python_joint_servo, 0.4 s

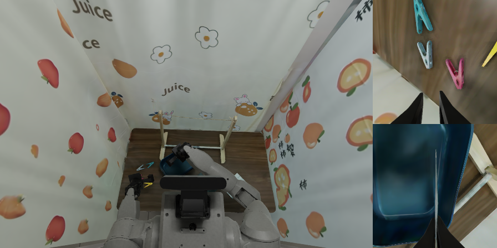R joints -23 -17 51 107 64 -14 92, 450 78 132, 17 19 -97, 71 66 26, 2. L joints -40 15 9 -133 -74 19 58, 317 336 93, 56 15 -82, -79 -22 -58, 18. Camera 45 13 1304, 47 2 -88, 2 -100 -1
right.servo_j([-0.402, -0.305, 0.894, 1.875, 1.109, -0.239, 1.610])
right.gripper.move(0.002)
left.servo_j([-0.700, 0.257, 0.158, -2.319, -1.294, 0.325, 1.013])
left.gripper.move(0.018)

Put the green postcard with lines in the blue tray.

right.servo_j([-0.421, -0.305, 0.976, 1.850, 1.101, -0.305, 1.569])
right.gripper.move(0.000)
left.gripper.move(0.019)
